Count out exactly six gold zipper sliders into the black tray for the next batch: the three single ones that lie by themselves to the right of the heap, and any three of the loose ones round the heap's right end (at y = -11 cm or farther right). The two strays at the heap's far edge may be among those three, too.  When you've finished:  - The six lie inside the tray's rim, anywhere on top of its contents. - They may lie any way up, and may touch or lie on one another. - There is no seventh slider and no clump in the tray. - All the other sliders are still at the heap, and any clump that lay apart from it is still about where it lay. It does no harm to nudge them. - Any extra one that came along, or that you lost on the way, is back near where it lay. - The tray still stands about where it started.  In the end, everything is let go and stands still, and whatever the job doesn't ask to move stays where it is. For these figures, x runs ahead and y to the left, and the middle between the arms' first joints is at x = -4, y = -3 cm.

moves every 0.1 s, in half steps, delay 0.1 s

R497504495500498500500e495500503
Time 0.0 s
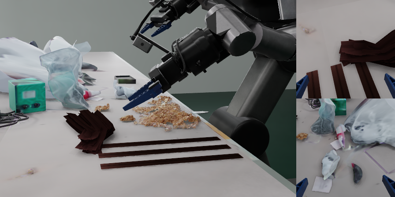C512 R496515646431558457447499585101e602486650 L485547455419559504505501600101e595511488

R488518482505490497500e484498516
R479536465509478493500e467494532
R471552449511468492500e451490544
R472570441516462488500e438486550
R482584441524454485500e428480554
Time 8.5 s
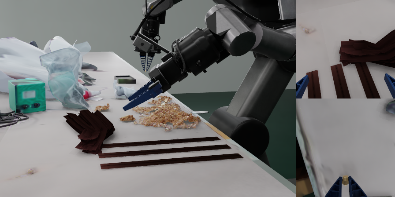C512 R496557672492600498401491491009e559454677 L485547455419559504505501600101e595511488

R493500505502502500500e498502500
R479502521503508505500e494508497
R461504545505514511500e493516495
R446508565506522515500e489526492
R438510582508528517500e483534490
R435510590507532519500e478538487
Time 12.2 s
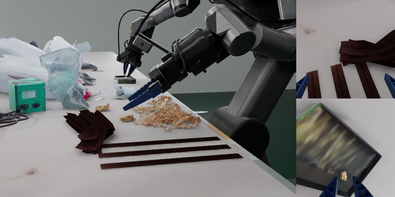C512 R471570722471591531423459548020e536474662 L485547455419559504505501600101e595511488

R502464486
R522450461499490494500
R536444434495486489500
R539438427495482489500
R537440425495482489500
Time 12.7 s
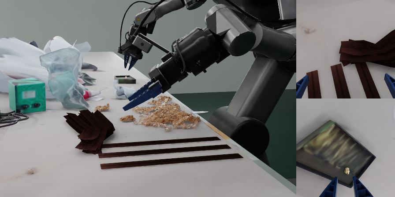C512 R473559712472592527420462547020e548466671 L485547455419559504505501600101e595511488

R537442423495484489500
R535440422495484491500
R532448434495486491500
R530456446497490492500
R518476472499494496500
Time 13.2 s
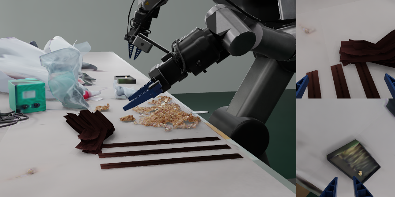C512 R481544693476595519412470538020e556448677 L485547455419559504505501600101e595511488

R507494491
R504502501
hold
hold
R510514487498500498500e502508500
R533544450494496489500e504528499
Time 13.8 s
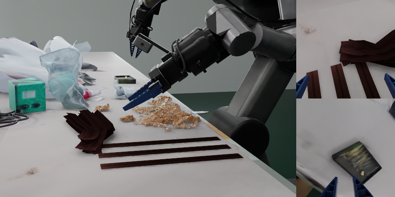C512 R482542691477596518411472536020e557446677 L485547455419559504505501600101e595511488

R561582396487488480500e507556495
R578602339481480475500e504580488
R582602296479472475500e497594479
R574584268479464479500e484600469
R564556263478460485500e475596460
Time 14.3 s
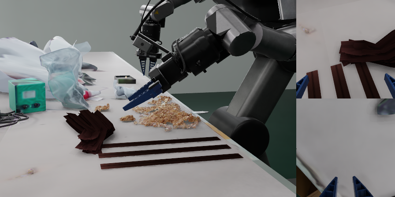C512 R500563657494600504403493524020e557461675 L485547455419559504505501600101e595511488

R552530281481460491500e470584457
R539510326486466496500e471564462
R522500390490478499500e480538473
R507498454496490501500e492514489
R499500492
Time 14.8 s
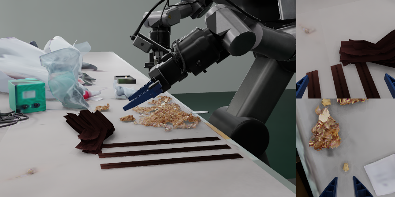C512 R510569616501600491400500498020e551478667 L485547455419559504505501600101e595511488

hold
hold
hold
R498512498500512500500
R499524496500524500500
R501522496500520500500
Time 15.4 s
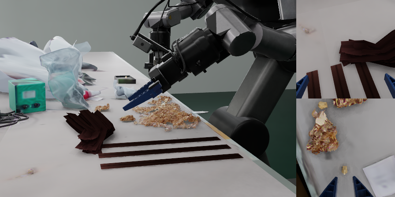C512 R510570615499600492400500503020e551479666 L485547455419559504505501600101e595511488

R504522499500508498500e494502497
R502526500e490500499
R499522504
R500518502
R500512498
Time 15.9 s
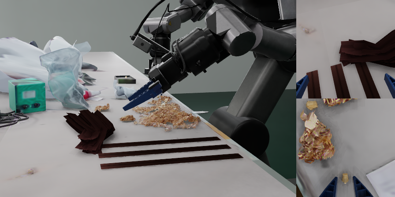C512 R510576615500600492400500509020e551481664 L485547455419559504505501600101e595511488

R500508498
R498504500498500500486
R500502500500500500486
R502500500500502500492
hold
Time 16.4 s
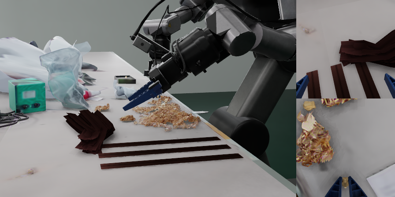C512 R510577615499600491400500509009e551482664 L485547455419559504505501600101e595511488

hold
hold
R500480502
R500460502
R484438528503504505500
R474426555505508507500e488422541
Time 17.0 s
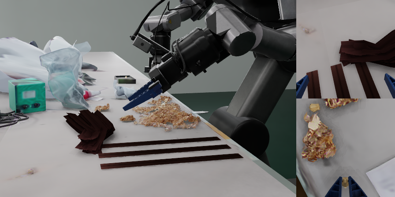C512 R509570616499600491401500511009e551476667 L485547455419559504505501600101e595511488

R467426576509508507500e490406543
R464432584509508507500
R467444574507508507500
R473452565507508507500
R485472534503504505500
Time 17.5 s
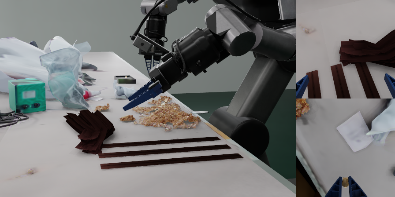C512 R502556633493600497402494518009e550459674 L485547455419559504505501600101e595511488

R494490513
hold
hold
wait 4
R496500501e498500500
R485502508500502502500e498504500
